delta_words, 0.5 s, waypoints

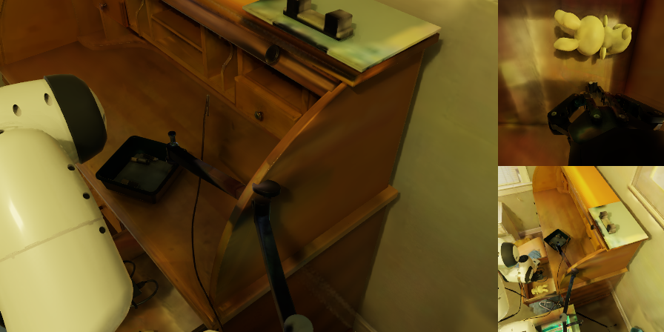R -337 982 552, 0 100 -1, -78 0 -63, 21. Camera 1026, 0 68 74, 100 1 0

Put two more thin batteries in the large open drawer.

R down 3 away 2 tipaway 0 close 21
